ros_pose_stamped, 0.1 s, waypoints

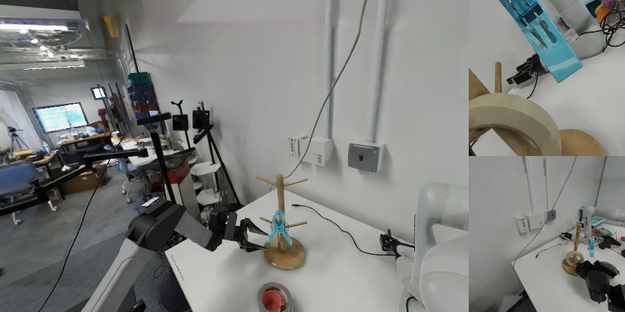R 578 48 81, 62 -78 -7, -70 -51 -51, 47. Camera 213 -386 641, 51 79 -33, 81 -58 -13
pose: {position: {x: 0.5779, y: 0.0483, z: 0.0811}, orientation: {x: 0.553, y: -0.480, z: 0.669, w: 0.123}}
gripper: {position: 0.0466}

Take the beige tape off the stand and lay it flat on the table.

pose: {position: {x: 0.5878, y: 0.0313, z: 0.0771}, orientation: {x: 0.551, y: -0.485, z: 0.667, w: 0.126}}
gripper: {position: 0.0472}
